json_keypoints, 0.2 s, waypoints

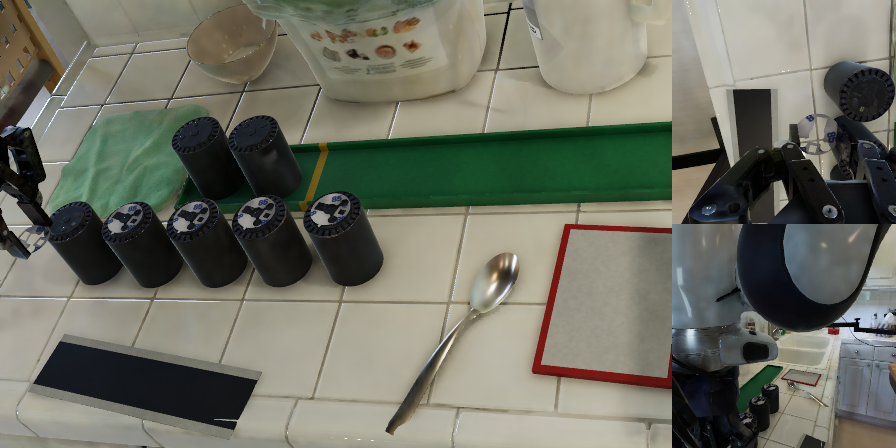R 487 463 133, 0 0 -100, 99 -15 0, 38. Camera 0 -202 708, 60 39 -70, 24 -92 -31
{"arm": {"points": [486.8, 462.7, 252.8, 457.9, 467.6, 132.9, 515.4, 458.8, 132.8]}}

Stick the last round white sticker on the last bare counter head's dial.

{"arm": {"points": [532.2, 472.0, 247.6, 522.2, 473.9, 127.6, 542.3, 471.2, 127.6]}}
